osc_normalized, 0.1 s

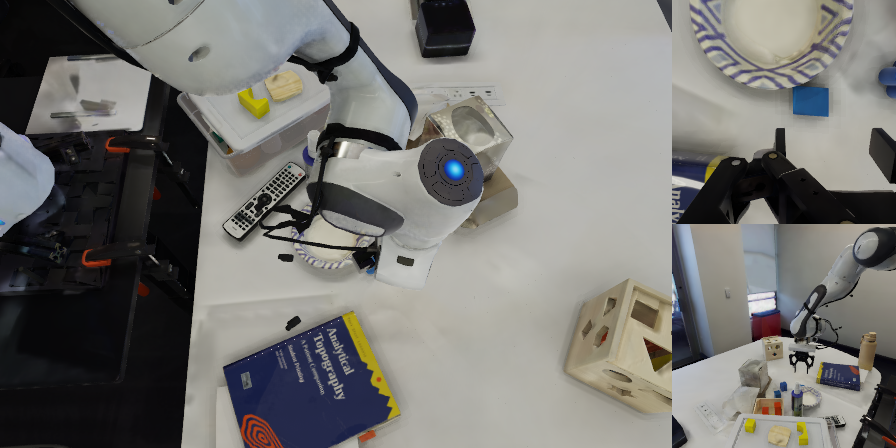R 590 -117 102, -9 17 -98, 90 43 -1, 64. Camera 493 -391 783, 3 44 -90, 100 -8 -1

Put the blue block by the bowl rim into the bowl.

[-0.010, 0.001, -0.015, 0.000, 0.000, 0.000, -0.44]
